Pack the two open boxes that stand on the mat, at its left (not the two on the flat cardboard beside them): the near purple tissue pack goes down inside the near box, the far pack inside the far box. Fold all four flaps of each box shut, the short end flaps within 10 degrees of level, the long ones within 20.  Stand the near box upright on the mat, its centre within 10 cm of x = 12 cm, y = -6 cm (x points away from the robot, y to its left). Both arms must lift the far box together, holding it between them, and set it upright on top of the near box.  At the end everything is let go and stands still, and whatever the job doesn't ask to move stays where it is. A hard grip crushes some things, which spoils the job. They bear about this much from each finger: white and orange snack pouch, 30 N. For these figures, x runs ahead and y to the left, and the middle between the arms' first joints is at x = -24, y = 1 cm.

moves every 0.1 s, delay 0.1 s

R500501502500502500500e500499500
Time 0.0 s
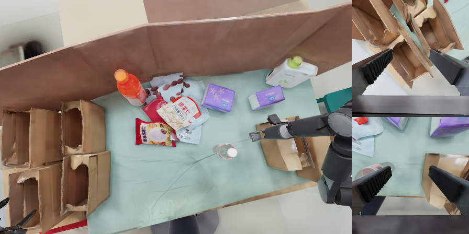C583 R580676252499600496597502525075e618644208 L382650197496596527586516452075e363637139

R500503508500507501500e500499501
R503505517500514501500e500496503
R505507524500521500500e501494505
R508509530500526500500e501492507
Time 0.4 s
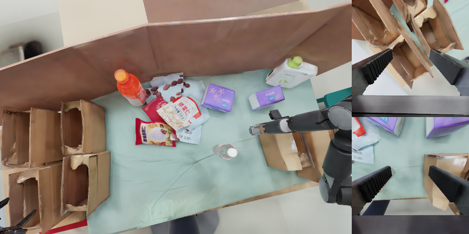C583 R582678259498600497600502505075e618642209 L382650197496596527586516452075e363637139

R511511534500530500500e501491508
R514513536499533500500e502490508
R518514537500534500500e502489509
R521516535500535500500e502490508
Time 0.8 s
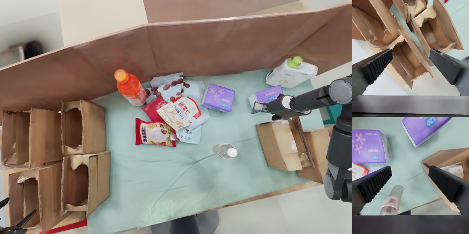C583 R588684275498600499590501456075e619638213 L382650197496596527586516452075e363637139

R522517533500534500500e502489508
R523517529499533499500e502489508
R523516526500530499500e502489508
R521514521500526499500e502491506
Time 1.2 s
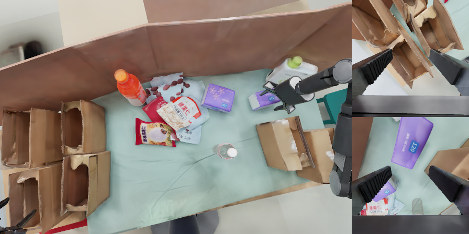C583 R599691288499600500557501418075e620634216 L382650197496596527586516452075e363637139

R518512515499521499500e501493505
R512509510500515500500e500495504
R506506505500509500500e501498501
R502503501500503500500e500499501
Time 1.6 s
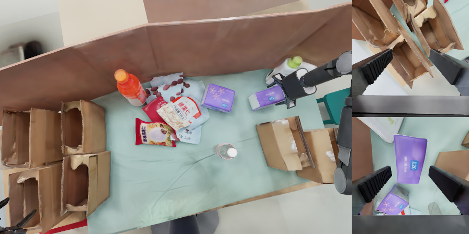C583 R605694294501600500535500406075e621632217 L382650197496596527586516452075e363637139

hold
R498502499
R498502499
R498502499
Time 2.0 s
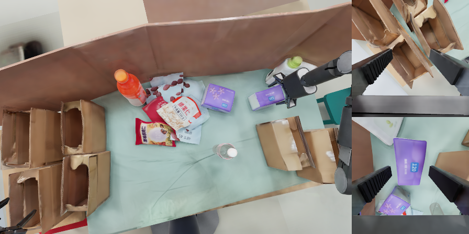C583 R606694294501600501534500406075e621632217 L382650197496596527586516452075e363637139

R498501500
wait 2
R500506500
R500512500
R500515499
R501515499499501500500
R501515499
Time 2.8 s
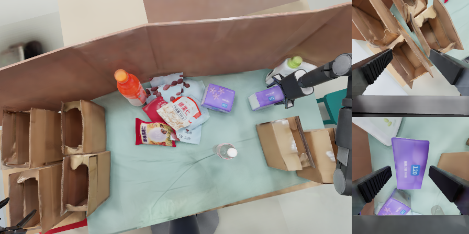C583 R607699294501600501533500406075e621633216 L382650197496596527586516452075e363637139

R500514499
R500514499
R500508499500501500494
R499502499500501500494
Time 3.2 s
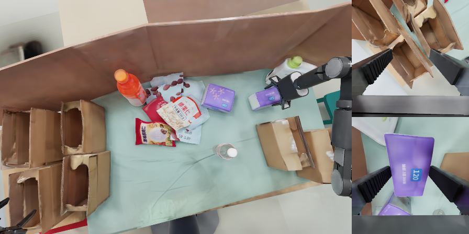C583 R607705294501600500533500405074e621634216 L382650197496596527586516452075e363637139

R499501499500500500488
R500500500500500500488
R500500500500500500488
R500500500500500500488
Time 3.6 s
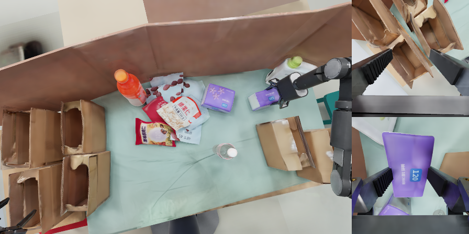C583 R607705294501600501532500405059e621635215 L382650197496596527586516452075e363637139

R500500500500500500488
R500500500500500500494
R500500500500500500494
R500494500500500500494
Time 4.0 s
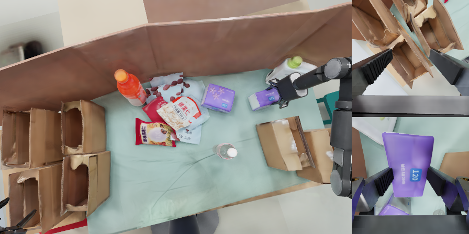C583 R607704294501600501532500405059e621634216 L382650197496596527586516452075e363637139

R500488500500500500504
R500486500
R500486501
R500486501
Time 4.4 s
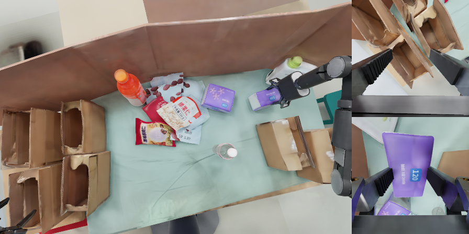C583 R606700293501600500533500406059e621634216 L382650197496596527586516452075e363637139

R500485501
R500485501
R500485501
R500491501
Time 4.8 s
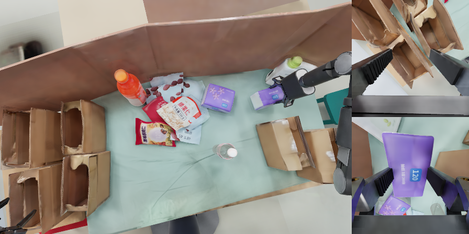C583 R606694293501600500533500406059e621632217 L382650197496596527586516452075e363637139

R498491501
R497488500
R496486500
R496486500
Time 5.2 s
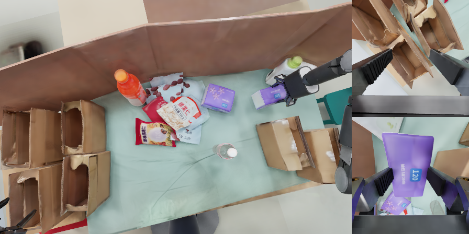C583 R605690293501600501532500405059e621630218 L382650197496596527586516452075e363637139

R496486500
R496486500
R497490500
R496491500
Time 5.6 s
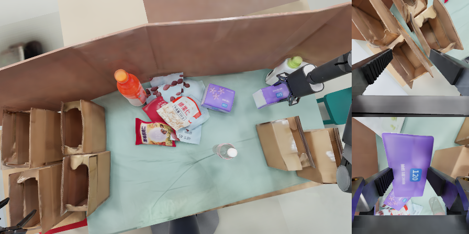C583 R604684293501600501532501405059e620629220 L382650197496596527586516452075e363637139

R494489499
R493487499
R493487499
R494487499
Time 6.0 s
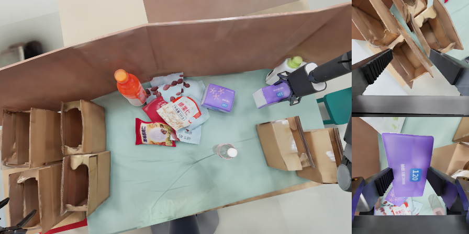C583 R601679292501600501532501405059e619627221 L382650197496596527586516452075e363637139

R495490500
R497495501
R499499500
hold
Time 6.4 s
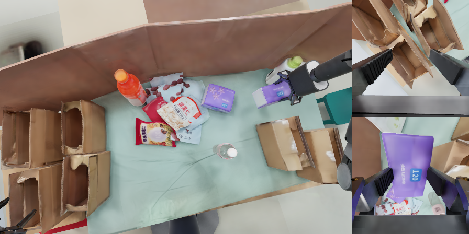C583 R600677292501600501532501405059e618626221 L382650197496596527586516452075e363637139

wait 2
R494500500500498500500e498499501
R477501499500491501500e492499502
R453502497500483502500e483499502
R430502493501476503500e475498503
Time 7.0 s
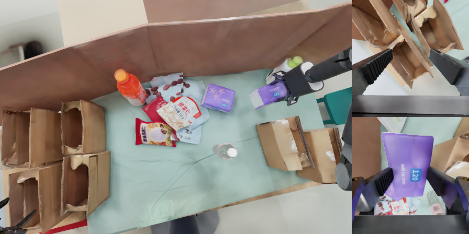C583 R590677291500600501544501410059e614626222 L382650197496596527586516452075e363637139

R412501486502469504500e469497503
R400500477502464503500e463495503
R391498465502460503500e458491503
R387496454502457503500e455489502
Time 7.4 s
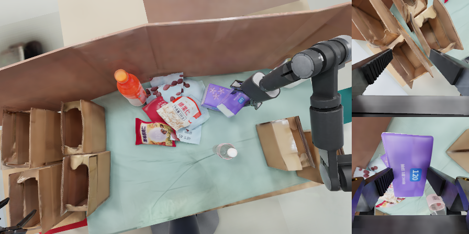C583 R549678282493600501583506445059e601624223 L382650197496596527586516452075e363637139

R390496443503455502500e453486500
R397496433503453501500e454484498
R410498425503453500500e455482497
R423498422503456500500e457482495
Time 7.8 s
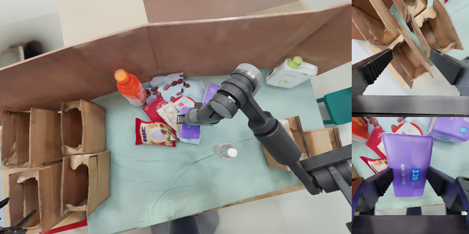C583 R501677251491600498598509520059e580617222 L382650197496596527586516452075e363637139

R439501424504459498500e460481494
R453504429504462497500e463480493
R467506436503465496500e467481493
R479507446503471496500e472483493
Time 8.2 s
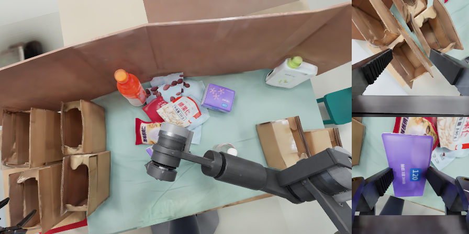C583 R484679224495600498576505565059e568611220 L382650197496596527586516452075e363637139

R487507459503477496500e478486494
R493505471502483497500e483489495
R496503483501491498500e491493497
R499501495501497499500e496497499
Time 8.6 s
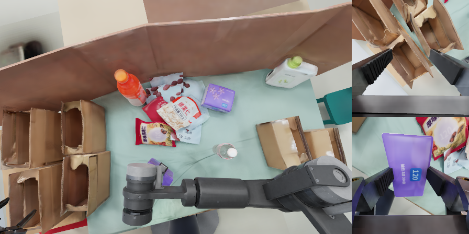C583 R480681211500600500557500582059e560606218 L382650197496596527586516452075e363637139

hold
hold
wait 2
R500506500
R499512500
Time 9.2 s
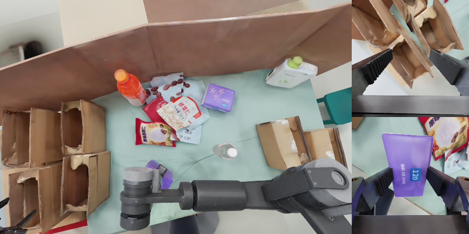C583 R480682211500600500557500582059e560606218 L382650197496596527586516452075e363637139

R500514499
R501514499
R501514499
R500515499
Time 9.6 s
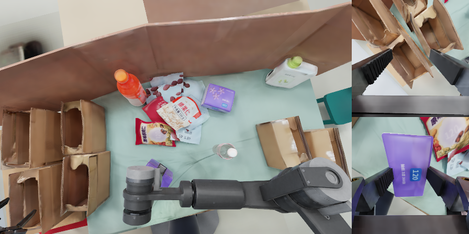C583 R480688211500600500557500582059e560608217 L382650197496596527586516452075e363637139

R500515500
R501514499
R501509499
R501509499
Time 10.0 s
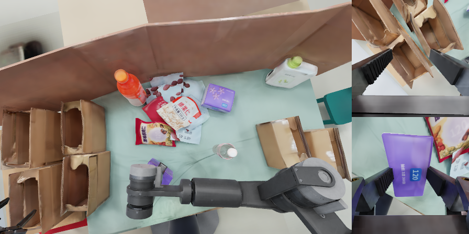C583 R480693211500600500557500582059e560611216 L382650197496596527586516452075e363637139

R500513500
R501515499
R501514498
R500514499
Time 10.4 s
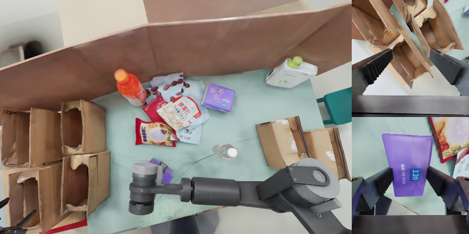C583 R480698211500600500557500582059e561613215 L382650197496596527586516452075e363637139

R500511499
R501510499
R500510499
R500508499
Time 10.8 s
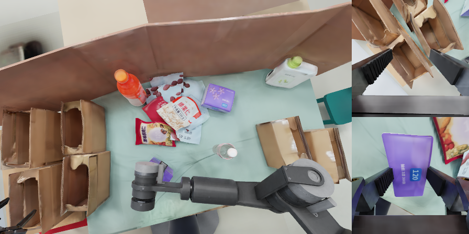C583 R480703211500600500557500582059e561615215 L382650197496596527586516452075e363637139

R500505499
R500502499500500500517
R500501499500500500517
R500500500500500500513
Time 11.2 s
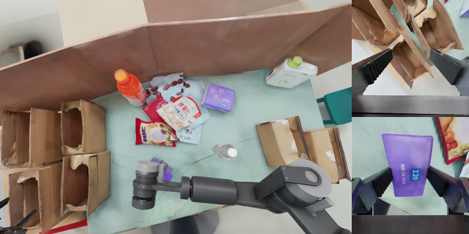C583 R480704211500600500557500582071e561616214 L382650197496596527586516452075e363637139

hold
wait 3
R500494500
R500488500
R500486501
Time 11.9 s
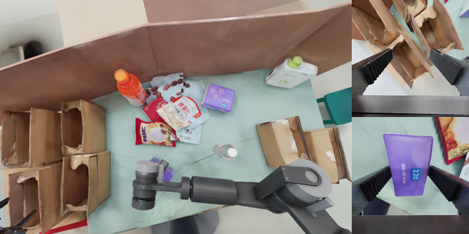C583 R480703211500600501556499583073e560615214 L382650197496596527586516452075e363637139

R500486501
R499486501
R499485501
R499485501
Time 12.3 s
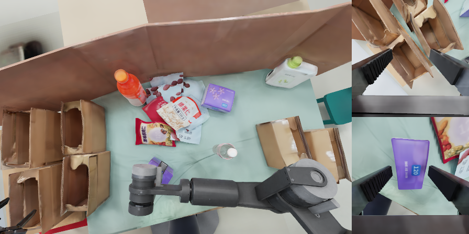C583 R479697210500600501556500583073e560613215 L382650197496596527586516452075e363637139

R499486501e500498501
R500486501e500498501
R500486500
R500486501
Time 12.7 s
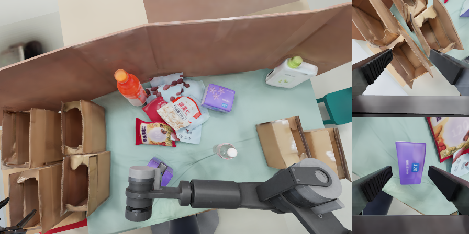C583 R479691210500600501556500583073e560611216 L382650197496596527586516452075e363637139

R499489501
R499495501
hold
hold
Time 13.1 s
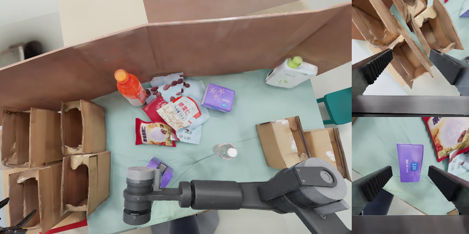C583 R479688210500600501556499583073e560610217 L382650197496596527586516452075e363637139

hold
R500500502500501500500e501501500
R500499507500506501500e503503501
R499497513499512502500e506505501
R499496520499517503500e508507502
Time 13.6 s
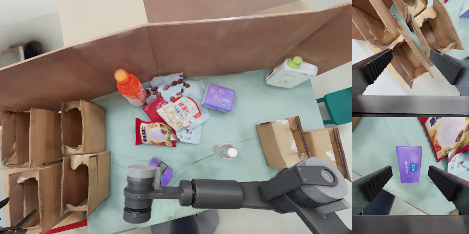C583 R479687213498600501563501577073e561611217 L382650197496596527586516452075e363637139

R500495526499523504500e510510502
R504496533498528504500e512512502
R508497540498532504500e514513502
R513497546498536504500e515514502
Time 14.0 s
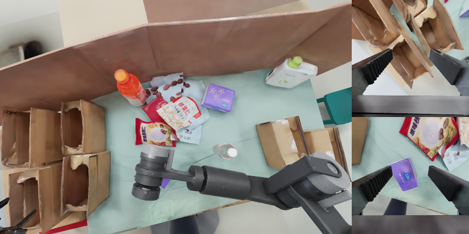C583 R480684227492600501589507545073e565615217 L382650197496596527586516452075e363637139

R520499549497539503500e517515501
R528501553496541503500e518515501
R535503555496543503500e520515501
R544506556496545502500e521515501
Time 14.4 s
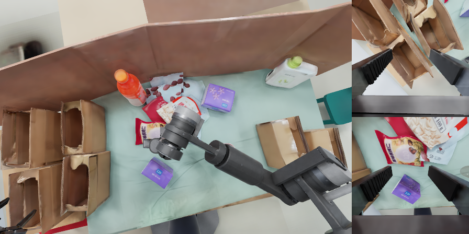C583 R491683251488599503598512483073e572621218 L382650197496596527586516452075e363637139

R552509554496546501500e521514501
R560512552496546500500e522514501
R565513547495545499500e521513500
R568514541495544499500e521512500
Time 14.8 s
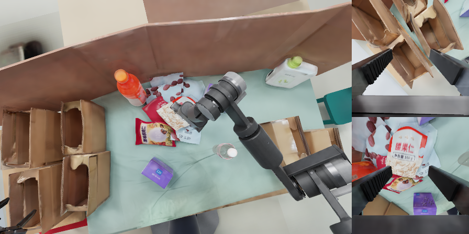C583 R515687273491599505563510423073e581626218 L382650197496596527586516452075e363637139

R569515535496542499500e522511500
R569515529496539498500e521510499
R566514522496536497500e518509499
R560513516497532497500e517508499
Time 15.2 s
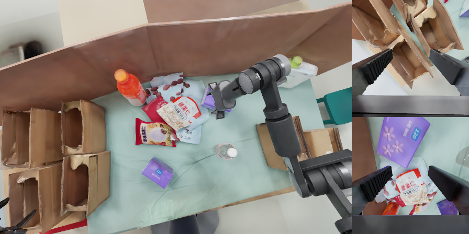C583 R544693286496600504507504400073e589631218 L382650197496596527586516452075e363637139

R552511511498527498500e516507499
R543509508498521498500e513506499
R532506505498515498500e509503499
R518503502499509499500e506503499
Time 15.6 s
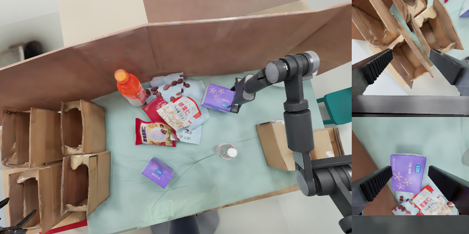C583 R563696290500600501474501404073e594633218 L382650197496596527586516452075e363637139

R507502500500503500500e503503499
R502501500
hold
hold
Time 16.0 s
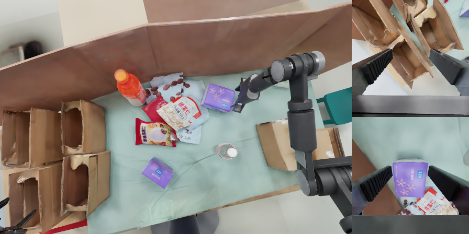C583 R565697290500600501470501404073e595633218 L382650197496596527586516452075e363637139

hold
R500506500500500500494
R499512501500499500494
R499515501500498500488
R499515500500499500488
R499510500499499500488
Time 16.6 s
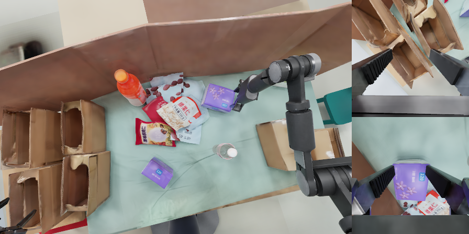C583 R565702291500600501471501404059e595634217 L382650197496596527586516452075e363637139

R498510500499499500491
R498513500500500500495
R498509499
R499508498
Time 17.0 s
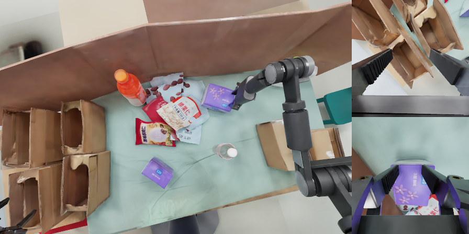C583 R565706291500600501472501404050e595634217 L382650197496596527586516452075e363637139

R499509500
R503505498
R507501497
R509500497
